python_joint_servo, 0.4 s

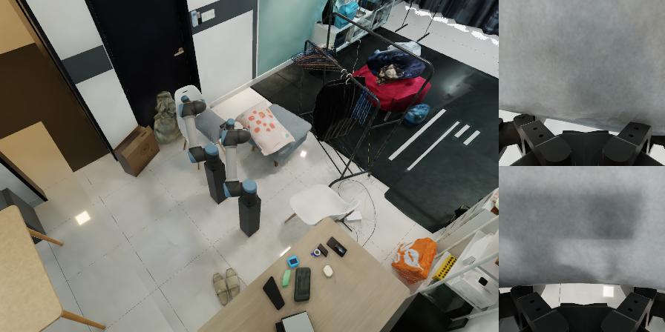R joints -127 -36 78 -147 -77 -39, 328 493 544, -3 33 -94, 100 6 -1, 85. L joints -116 -32 68 -114 -113 -211, 292 918 519, 27 -35 -90, -96 -16 -22, 85. Camera -817 -1176 2728, 39 45 -80, 75 -66 0
right.servo_j([-2.221, -0.633, 1.368, -2.559, -1.351, -0.685])
right.gripper.move(0.085)
left.servo_j([-2.032, -0.566, 1.188, -1.984, -1.975, -3.680])
left.gripper.move(0.085)

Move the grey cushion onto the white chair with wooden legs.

right.servo_j([-2.240, -0.670, 1.388, -2.548, -1.349, -0.678])
left.servo_j([-2.072, -0.584, 1.182, -1.952, -1.978, -3.687])
